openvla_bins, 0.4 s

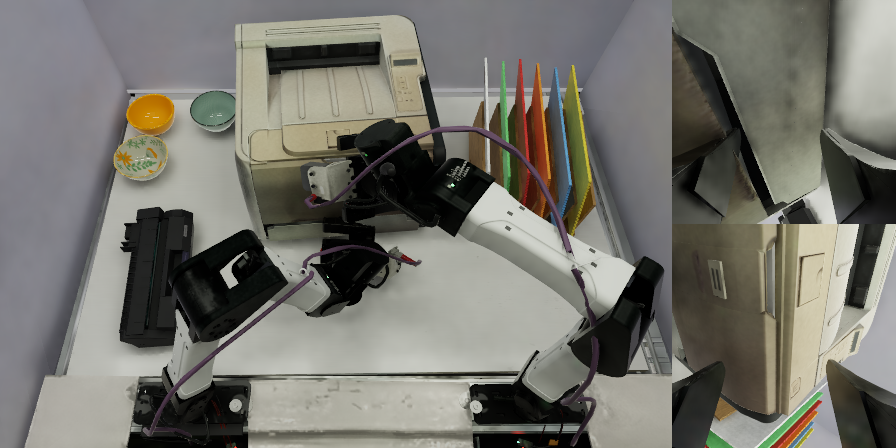R 63 -101 836, -39 -29 87, -7 -94 -35, 82. L -9 12 1042, 5 -57 82, -5 82 57, 65. Camera 958, 0 -50 -87

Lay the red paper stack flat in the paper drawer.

171 113 118 108 130 194 217 126 160 110 123 130 129 197
